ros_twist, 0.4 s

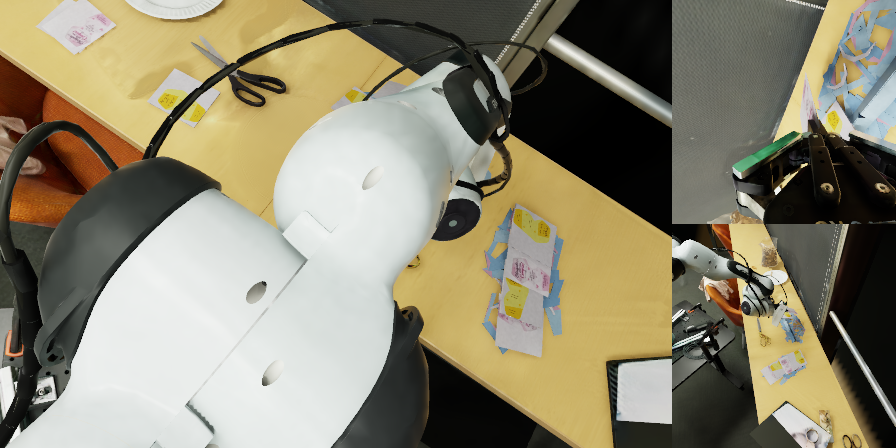R 634 -455 121, 81 -9 -57, -57 7 -82, 2. Camera 156 -197 852, 34 -16 -93, -5 -99 15

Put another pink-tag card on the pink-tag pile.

twist: {linear: {x: 0.000, y: -0.001, z: 0.000}, angular: {x: 0.00, y: 0.00, z: 0.00}}
gripper: {position: 0.000}
